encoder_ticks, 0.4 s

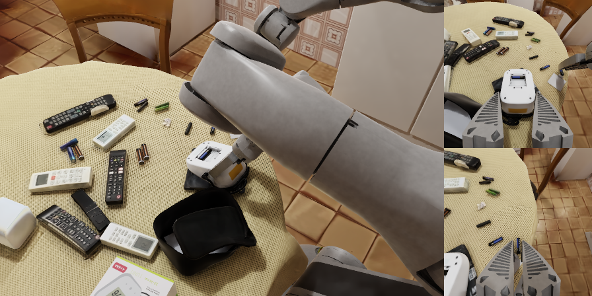R joints 9 -36 -99 -71 129 -40 -42, 653 -173 31, 34 3 -94, 5 -100 -2, 20. L joints -32 8 133 -110 -163 -29 55, 527 -7 63, 50 5 -86, 10 -99 0, 93. Camera 90 507 865, 44 -50 -75, -75 -66 0
2146,1633,927,1242,3514,1592,1565,20,1679,2141,3564,797,196,1717,2674,93

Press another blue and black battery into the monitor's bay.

2139,1645,921,1260,3503,1589,1576,21,1679,2141,3564,797,196,1717,2674,53
